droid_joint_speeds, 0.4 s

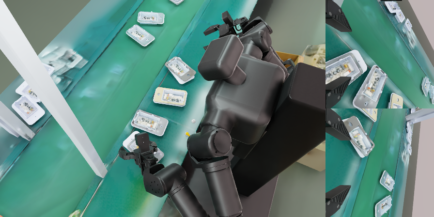R joints 42 -7 -63 -139 -14 39 68, 265 -460 139, 76 29 -58, 35 -94 0, 108. L joints 54 42 35 -158 21 47 -24, 317 244 113, 65 -35 -68, -65 -72 -25, 108. Camera -8 586 1219, 23 -45 -86, -90 -44 -1

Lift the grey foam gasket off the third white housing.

[0.00, 0.00, 0.00, 0.00, 0.00, 0.00, 0.00, 0.00, -0.75, 0.85, -0.71, 0.06, 0.10, 0.32, 0.19, 0.00]
